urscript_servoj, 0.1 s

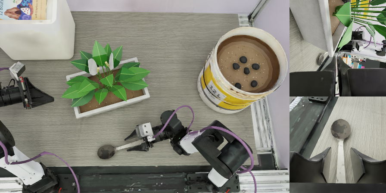R joints 42 103 22 61 -62 -18, 141 17 58, -27 95 -16, 96 27 0, 38. L joints 31 110 73 -81 71 33, 294 299 153, 35 -89 -29, 4 -29 95, 0. Camera 3 0 1054, 31 -4 -95, -1 -100 4
servoj([0.7287, 1.8056, 0.3867, 1.0663, -1.0826, -0.3133]) # right
rq_move(146) # right
servoj([0.5341, 1.9220, 1.2818, -1.4127, 1.2396, 0.5777]) # left
rq_move(255) # left

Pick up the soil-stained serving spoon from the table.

servoj([0.7370, 1.8936, 0.3846, 1.1510, -1.0688, -0.3088]) # right
